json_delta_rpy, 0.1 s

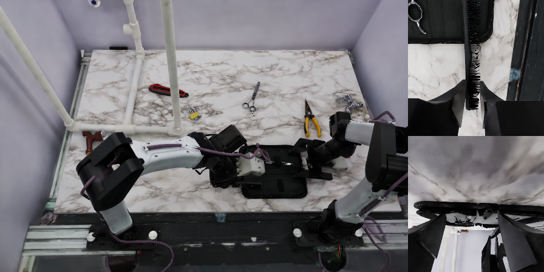R 230 -248 15, 2 39 -92, -100 -2 -3, 84. L 155 -7 58, -3 -49 -87, -100 -1 5, 22. Camera -193 82 942, 50 -2 -86, -2 -100 1

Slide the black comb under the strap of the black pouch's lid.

{"right": {"position": {"x": 0.3, "y": -0.1, "z": 0.0}, "rotation": {"roll": -0.2, "pitch": 0.1, "yaw": 0.0}}, "left": {"position": {"x": -0.3, "y": -0.4, "z": -0.6}, "rotation": {"roll": 0.2, "pitch": -0.1, "yaw": 0.0}, "grip": 0.13}}
